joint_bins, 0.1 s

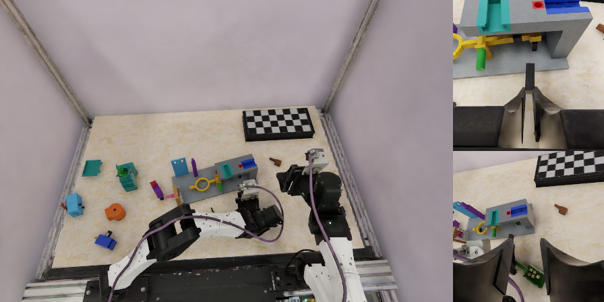R joints -3 37 33 -13 -18 12, 276 -261 231, 92 26 -30, 17 -94 -30, 43. L joints -72 138 97 -18 -70 -60, 295 -134 45, 94 11 -31, 13 -99 3, 13. Camera -131 -43 983, 56 -3 -83, -6 -100 0

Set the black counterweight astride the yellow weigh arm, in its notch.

128 128 128 128 128 128 121 130 130 129 132 127 132 0
